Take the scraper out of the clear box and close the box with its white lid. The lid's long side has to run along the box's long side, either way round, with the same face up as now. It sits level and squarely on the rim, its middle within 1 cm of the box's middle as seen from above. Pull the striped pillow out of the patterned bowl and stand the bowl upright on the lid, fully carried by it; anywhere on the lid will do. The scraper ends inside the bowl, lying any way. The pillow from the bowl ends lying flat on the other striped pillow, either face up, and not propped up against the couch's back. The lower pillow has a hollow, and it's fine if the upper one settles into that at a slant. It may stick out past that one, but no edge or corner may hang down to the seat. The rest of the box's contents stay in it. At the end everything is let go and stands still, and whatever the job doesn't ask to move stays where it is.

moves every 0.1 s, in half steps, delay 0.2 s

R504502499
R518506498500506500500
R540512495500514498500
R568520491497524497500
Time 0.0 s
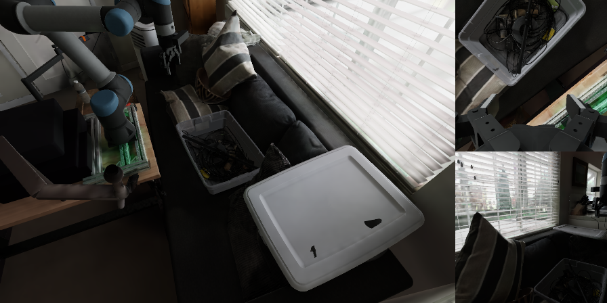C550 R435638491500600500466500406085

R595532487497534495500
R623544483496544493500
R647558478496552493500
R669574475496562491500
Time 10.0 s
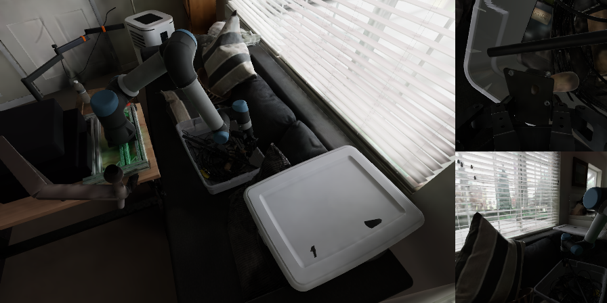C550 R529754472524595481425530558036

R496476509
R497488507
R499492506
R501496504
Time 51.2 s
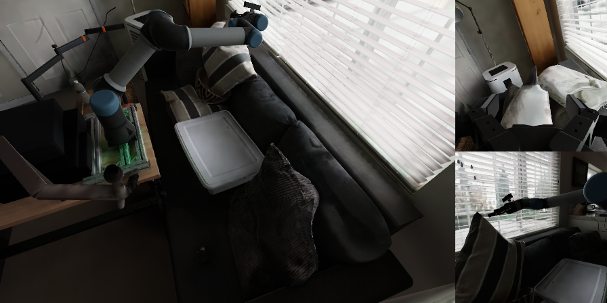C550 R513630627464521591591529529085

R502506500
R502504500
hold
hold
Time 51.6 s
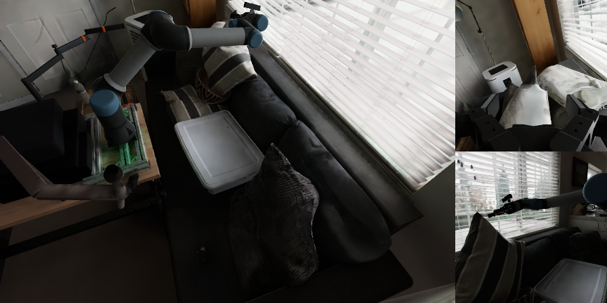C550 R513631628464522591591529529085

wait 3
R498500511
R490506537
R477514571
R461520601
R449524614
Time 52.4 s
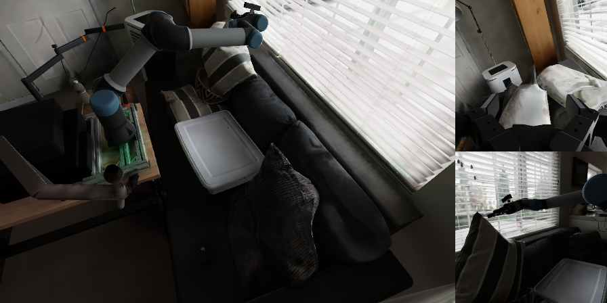C550 R513631629464522591591529529085

R450520601
R463514574
R475510546
R485506526
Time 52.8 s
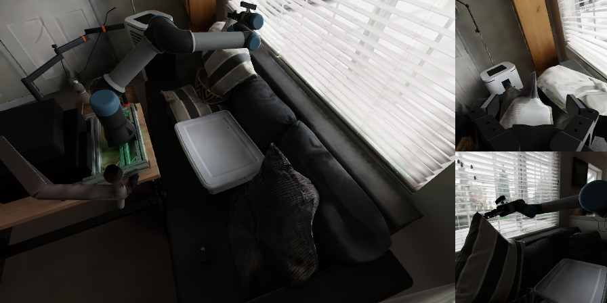C550 R508634641464522591591529529085

R493504514
R495502507
R497500503
R498500502
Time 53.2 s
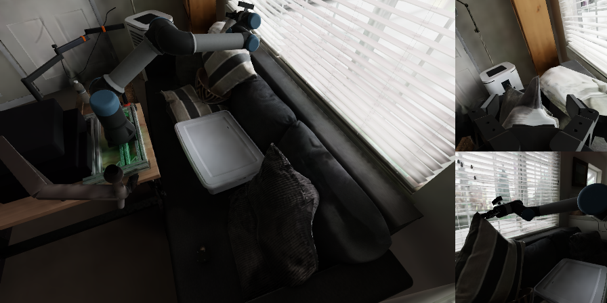C550 R506634645464522591591529529085

hold
hold
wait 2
R500500498502500500460
R500500498502500500460
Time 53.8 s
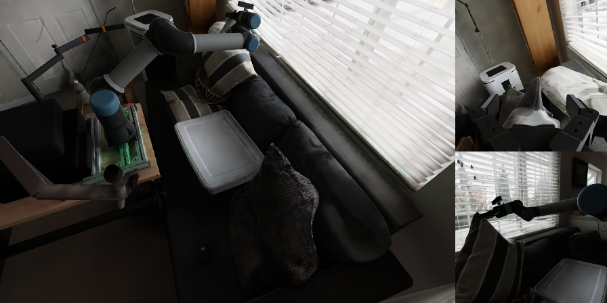C550 R506635645464522591591529529085

R500500498502500500460
hold
R502502500500500500460
R502502500500500500460
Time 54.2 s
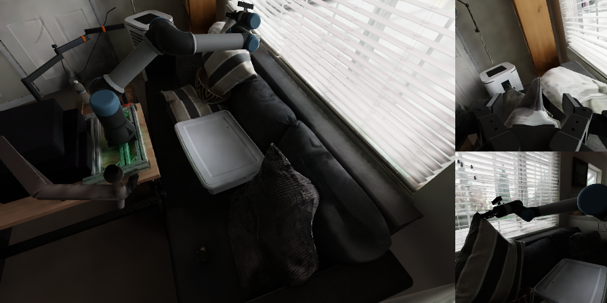C550 R506634645464521591591529529069

R502500500500500500460
R502500500500500500460
R502500500500500500460
R502500500500500500467
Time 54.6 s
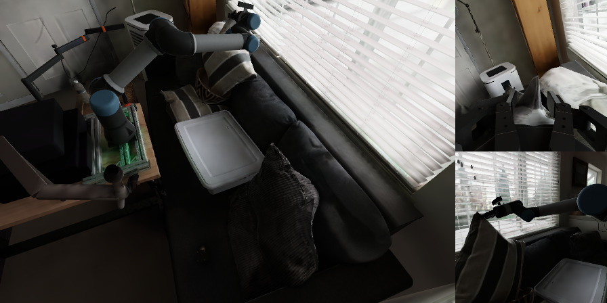C550 R506635645464521591591529530037

R502500500500500500468
R502500500500500500469
R502500500500500500469
hold
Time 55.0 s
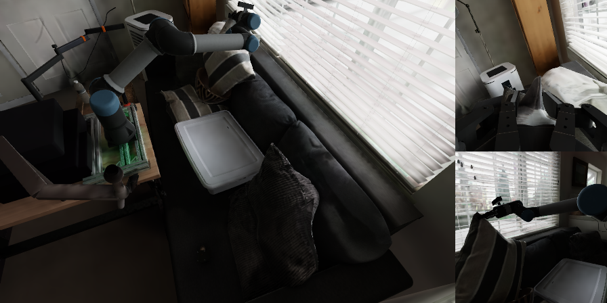C550 R506635645464521591591529530031

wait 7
R500480498
R498432492
R492362483
R481280471
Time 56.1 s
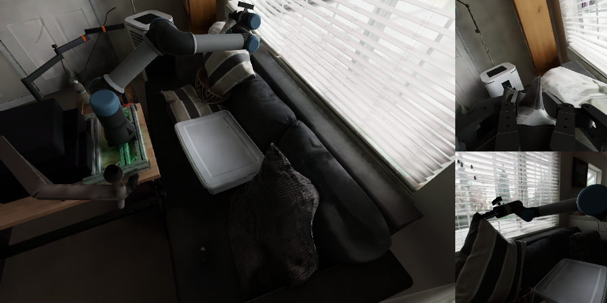C550 R506635645464521591591529530031

R480300474
R465254463
R447228452
R450274460
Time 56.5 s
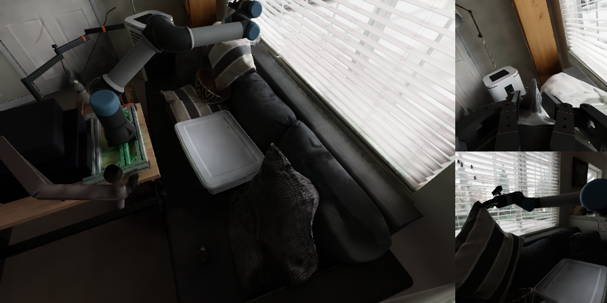C550 R505617643464521591591530529029

R436262453
R430278450
R435310455
R448358466
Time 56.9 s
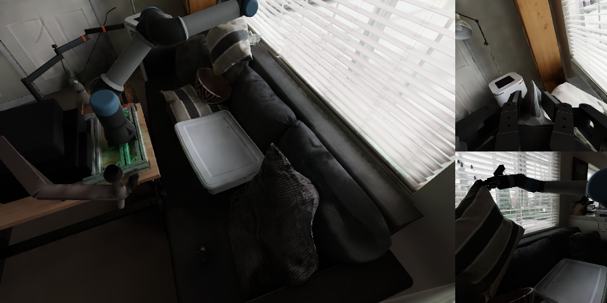C550 R501590638464521591591530529028

R462404478
R477440487
R484462491
R489472494
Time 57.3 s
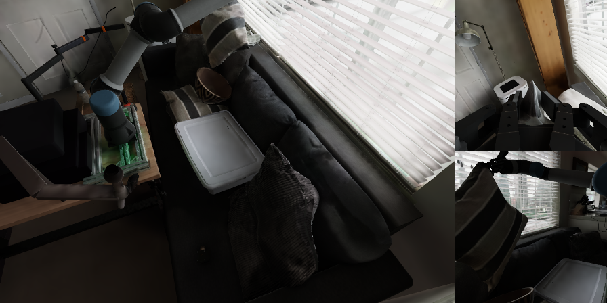C550 R495574634464521591591530529028

R489478496
R491482496
R493486497
R496492499
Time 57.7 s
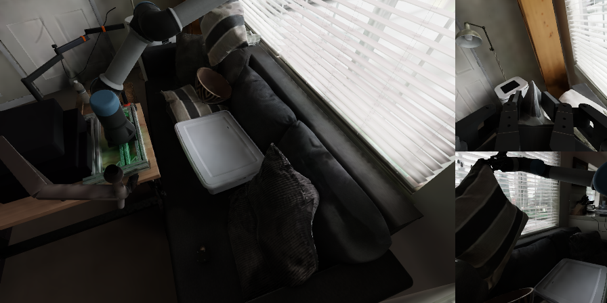C550 R494571634464521591591529529028

hold
hold
R502504502
R502506502
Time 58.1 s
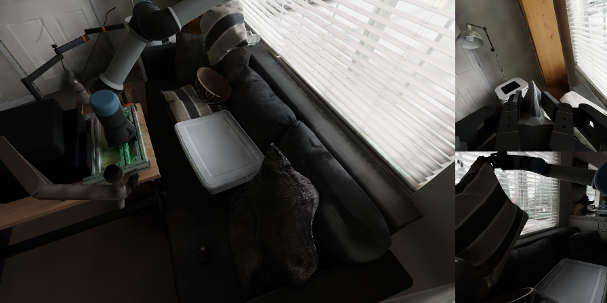C550 R493569633464521591591529530028

R502506502
R502506502
R502506502
R502506502
R502506502
R502506502
R507502494
R524490470502506498490
R549472432503512493490
R575448383506522489490
R596424332506530482490
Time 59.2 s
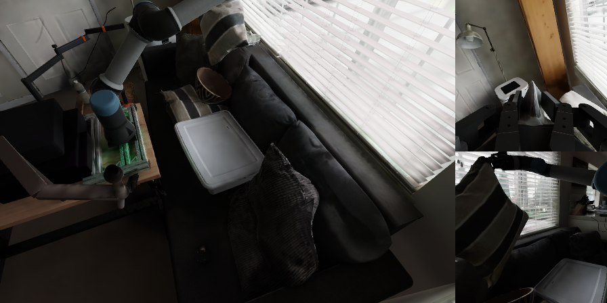C550 R494569632464521591591529529028

R610406281509540477490
R586420315508534480490
R584412283507538478490
R574408250509544474490
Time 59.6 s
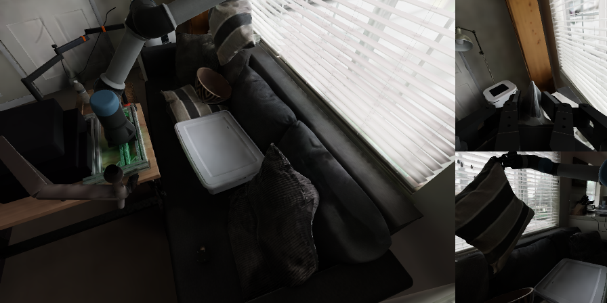C550 R506563615476520595595523519028

R553424294505536478490
R545418257507544474490
R527418230506548470490
R515434280505540476490
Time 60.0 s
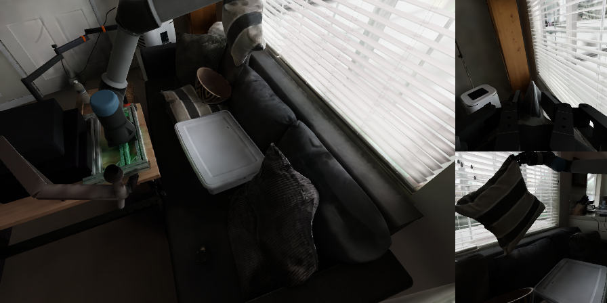C550 R516553589493519598599514504028

R497436253504546471490
R474440240503550469490
R471454291503540475490
R451458277500546471490
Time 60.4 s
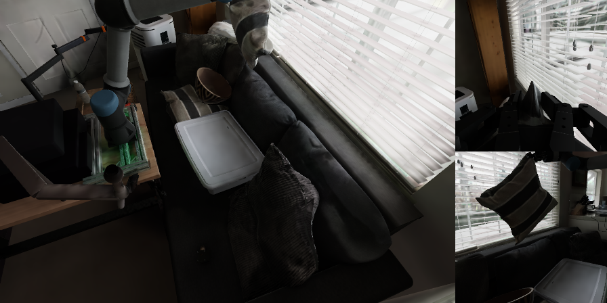C550 R519545560513516598599503486028

R431468278499548469490
R411478272497552466490
R394488279494554464490
R387500302495552466490
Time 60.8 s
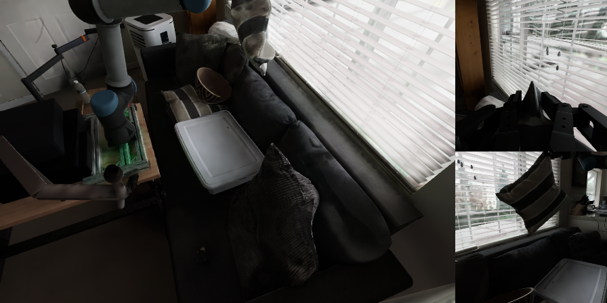C550 R515541532533513593594492468028

R388510332493548469490
R395516365494542473490
R410518399493534479490
R432514431495526485490
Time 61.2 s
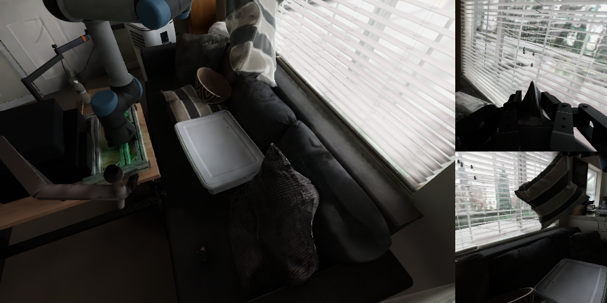C550 R503540507554509584583479448028

R454510459496516491490
R473504477497510495490
R483500489499504496490
R491498496
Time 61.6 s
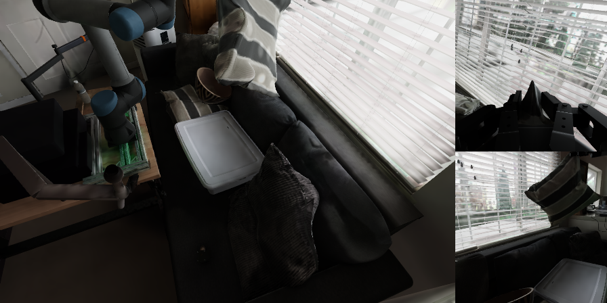C550 R494542497564506577575473440028

R494498499
R494498499
R496498501
hold
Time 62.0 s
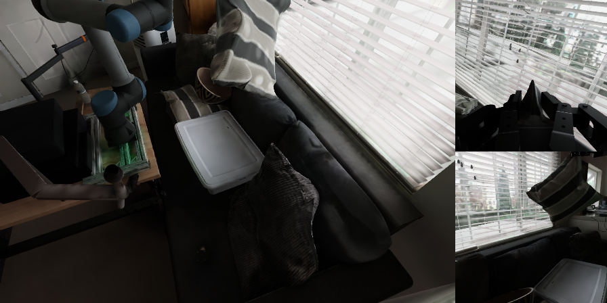C550 R493543496565506576574472439028

hold
hold
R505504497498500498490
R524518487495502495490
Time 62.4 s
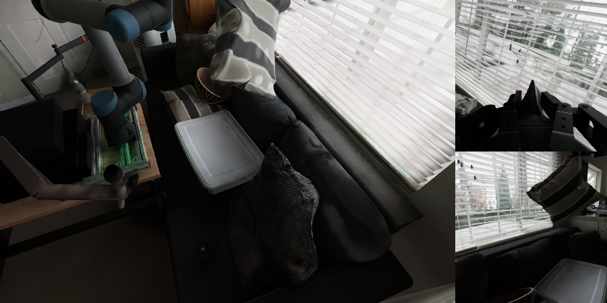C550 R493542496565505576574471439028

R551538472487504488490
R586566453481506480490
R619598435471508471490
R648630418463510463490
R668662408455512455490
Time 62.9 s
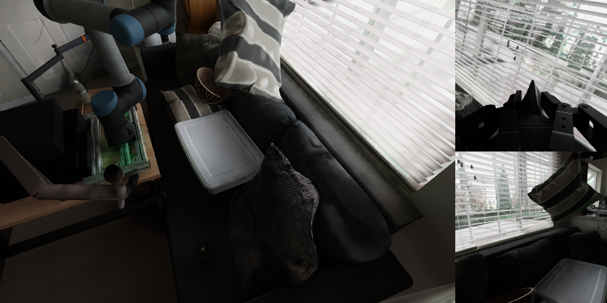C550 R497546494566506575572465439028

R636634427465510463490
R643658424460512460490
R648686420456512456490
R619654437464510465490
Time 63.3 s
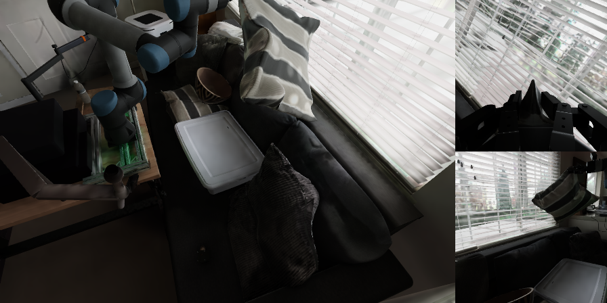C550 R515562484571506571562445443028

R629688433456512458490
R630716431451514455490
R603678447459510464490
R605710444454512459490
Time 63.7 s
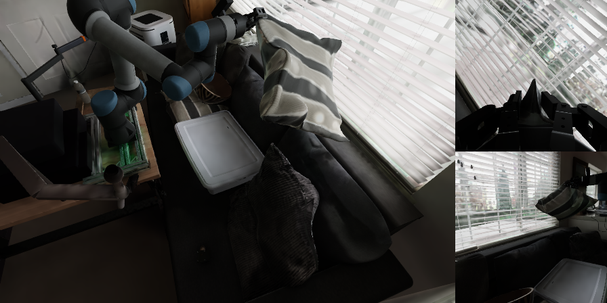C550 R530582475575506566549428451028

R599734446449514456490
R577690459460510466490
R571714462455512463490
R562728466453514461490
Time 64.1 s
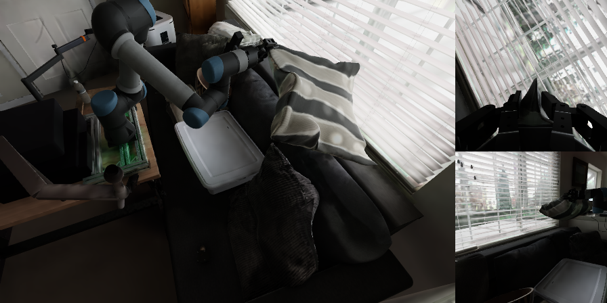C550 R543607467579504561533413464028

R555746470448514458490
R538696477458512466490
R527694484458512468490
R516682488463512471490
